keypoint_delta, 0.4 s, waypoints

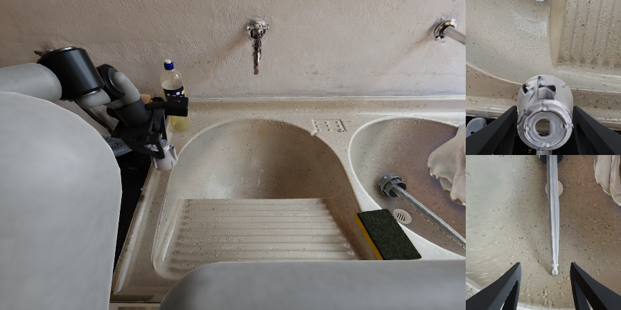R 553 411 228, -5 91 41, 99 0 13, 44. L -174 375 387, 28 96 2, 9 0 -100, 49. Base. Camera 479, -1 72 69, 100 1 0

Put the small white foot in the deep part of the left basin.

R500500500496500499505500501 L549497528499499540509498457 B500500500
